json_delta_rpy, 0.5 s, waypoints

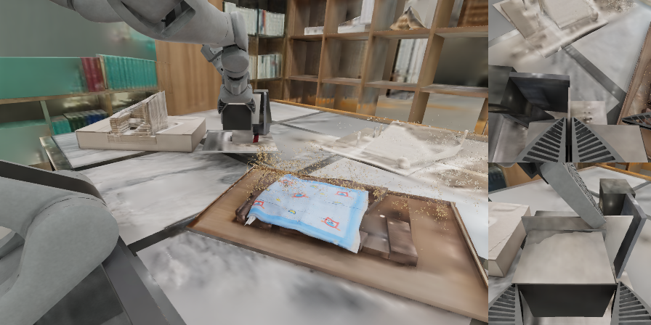R 653 144 229, 48 62 -62, 80 -61 1, 115. L 743 195 273, 48 -35 -80, -59 -81 0, 4. Camera 62 -642 433, 57 72 -39, 78 -62 0

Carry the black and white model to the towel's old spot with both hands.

{"right": {"position": {"x": -38.0, "y": 0.9, "z": 58.4}, "rotation": {"roll": 0.2, "pitch": 0.1, "yaw": -2.5}, "grip": 0.94}, "left": {"position": {"x": -36.1, "y": -3.3, "z": 59.0}, "rotation": {"roll": -0.5, "pitch": -0.3, "yaw": -2.3}, "grip": 0.00}}
